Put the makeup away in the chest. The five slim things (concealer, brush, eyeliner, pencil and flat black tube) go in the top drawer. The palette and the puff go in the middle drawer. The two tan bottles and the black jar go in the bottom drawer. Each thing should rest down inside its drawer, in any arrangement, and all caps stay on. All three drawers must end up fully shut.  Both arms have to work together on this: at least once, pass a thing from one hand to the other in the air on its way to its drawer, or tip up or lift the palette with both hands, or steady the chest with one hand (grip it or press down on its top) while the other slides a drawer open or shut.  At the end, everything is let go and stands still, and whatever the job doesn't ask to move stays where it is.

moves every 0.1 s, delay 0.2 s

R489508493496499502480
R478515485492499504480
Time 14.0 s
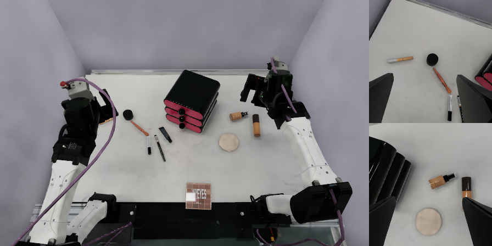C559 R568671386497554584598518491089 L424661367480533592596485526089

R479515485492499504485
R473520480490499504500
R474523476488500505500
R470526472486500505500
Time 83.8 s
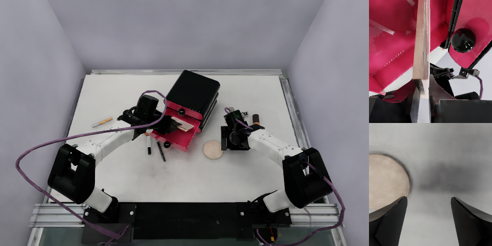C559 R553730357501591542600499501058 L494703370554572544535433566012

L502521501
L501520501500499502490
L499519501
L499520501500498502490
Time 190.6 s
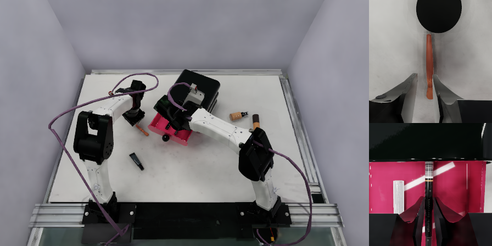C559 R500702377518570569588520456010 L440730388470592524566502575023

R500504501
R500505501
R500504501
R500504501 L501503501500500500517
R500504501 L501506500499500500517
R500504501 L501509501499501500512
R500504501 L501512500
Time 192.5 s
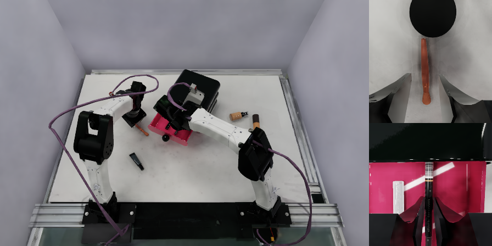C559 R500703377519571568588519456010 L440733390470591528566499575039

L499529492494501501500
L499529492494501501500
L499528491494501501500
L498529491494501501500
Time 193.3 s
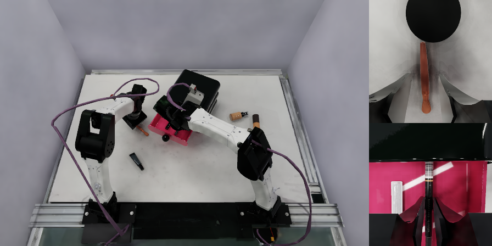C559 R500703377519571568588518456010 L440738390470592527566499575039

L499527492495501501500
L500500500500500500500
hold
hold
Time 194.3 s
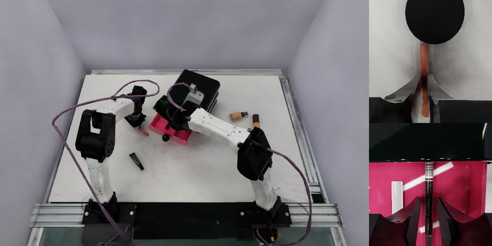C559 R500703377519571568588518456020 L440739390470591528566499575010

L500501500500500500490
R499487498 L501485501
R498474496 L501470502500501500490
R501456487501497501500 L505448508500507499490
R508448477501493502500 L510430515501513498490
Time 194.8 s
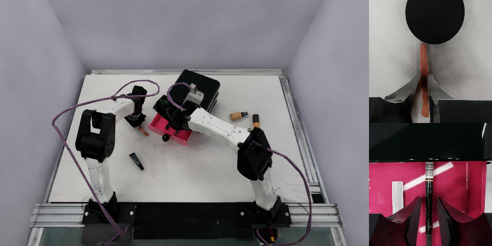C559 R499698378518570569588520456020 L440736390470591527567499575010

R519459469499491500500 L513430514501517497490
R525462467499489501500 L514440506498519497490
R528470466499488501500 L514454497495520497490
R519483474498490501500 L512472492493517498490
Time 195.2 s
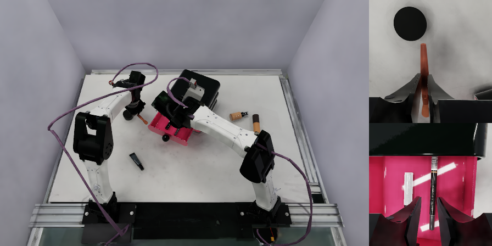C559 R501688372515569571589521461020 L443716399475589538574492567010

R515495475497489501500 L516472492494518497490
R513502475496488501500 L519470493494520497490
R516506471495487501500 L522464496496521496490
R517505469496486502500 L528462496497524496490
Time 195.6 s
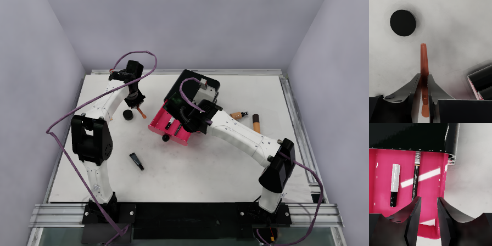C559 R510686365512570570593518466020 L445706399481590539582493556010

R516507469497485503500 L532470492495526497490
R512509473497486503500 L529482489493523498490
R508516474497485503500 L534491487491524498490
R506521474496484504500 L537498484489524498490
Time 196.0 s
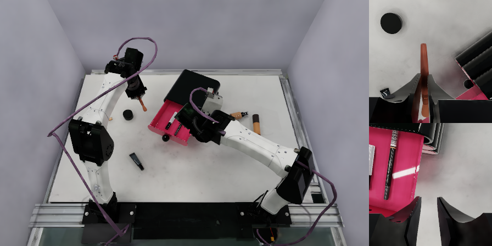C559 R518689356508573568596514475020 L453689400491588547592488538010

R504523475496485503500 L535503485489522498490
R503524475496484504500 L539504482490523498490
R500525476497484505500 L540505480490523498490
R500529475496484504500 L539506480490522498490
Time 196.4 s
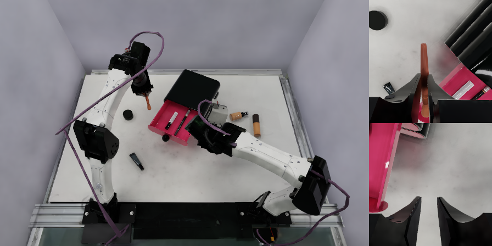C559 R523697349502575566598511484020 L462685397501590545597489521010

R500531474496483504500 L543507479490522497490
R498531475497483505500 L543510477489522497490
R499532475497483505500 L543511476489522497490
R495520483498487505500 L544511474489522497490
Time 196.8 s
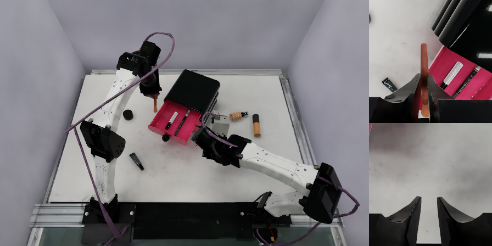C559 R527708341496578562599509495020 L473683392509591540599489503010

R490507492499490506500 L545512471489522497490
R487499498500493507500 L544512470489521498490
R489499498500494506500 L544513468489522497490
R492500497499495505500 L542514469490521497490
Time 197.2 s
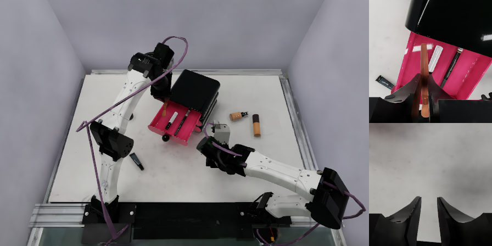C559 R527713337491579560600509503020 L485683385517593534598487485010

R494500496499496504500 L536516469489519498490
R494500496499496504500 L531514475491516498490
R495500496499496504500 L526518482492513498490
R495500496499496504500 L519523486492510498490
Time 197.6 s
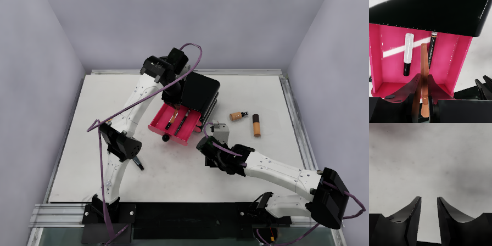C559 R527713338490579561599510503020 L497683377524593526593485468010

R495500496499496504500 L516524489492508499490
R495500496499496504500 L516519493495507497490
R495501496499496504500 L517506497499507494490
R495501497499497503500 L517507496498507494490
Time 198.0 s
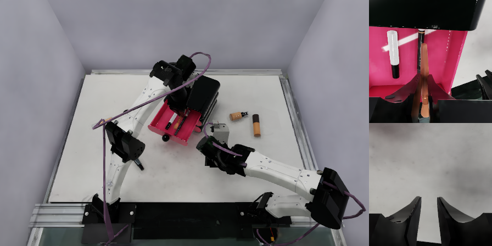C559 R526713337489579560599511504020 L499690375522596519592486465010

R496501498499498502500 L516505495498507495490
R497501499 L515504495498506495490
R497501500 L514506494498506495490
R498501500 L513506494498505495490
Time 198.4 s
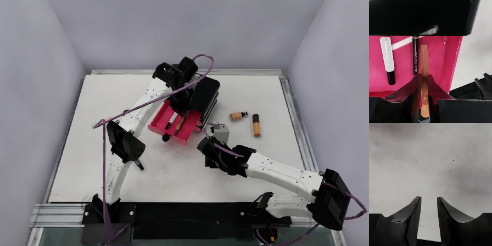C559 R526712337487579560599513506020 L501692375524595519591485462010

R498500500 L510505494497505496490
R498500500 L510498496499504495490
R498500500 L509495496499504495490
R498500500 L509494496499504495490
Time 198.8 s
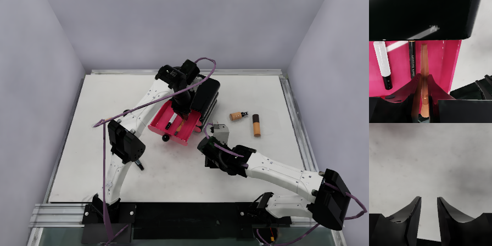C559 R526713337486579559599513506020 L502695374523596517591485461010

R498500500 L509495496499504495490
R498500500 L509495496499504495490
L509494495499504495490
L509495495499504495490
L509495496499504495490
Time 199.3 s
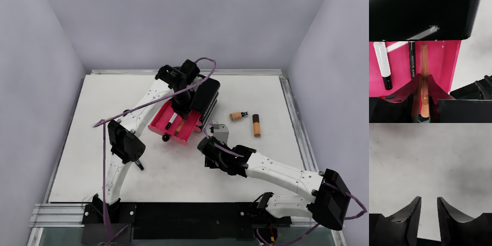C559 R525713336486579559599513506020 L502695374524596517591485461010

L509495496499504495490
L509495496499504495490
L509494496499504495490
L509495496499504495490
L508495496499503495490
L507495497500502496490
L507495497500502496490
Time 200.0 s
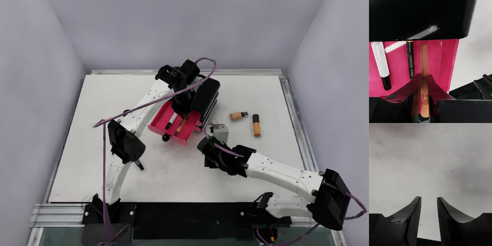C559 R525712336485579559599514507020 L503695374525595516590483460010

L506496497500502496490
L505496497499502496490
L505496497499502497490
L504497496499502497490
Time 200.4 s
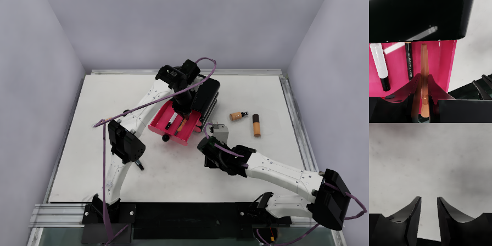C559 R525712337485579559599514507020 L504694374526595517590483459010

L504497496499502497490
L504497496499502497490
L504498496499502497490
L504498496499502497490
L504498496498502498490
L504498496498502498490
L504498496498502498490
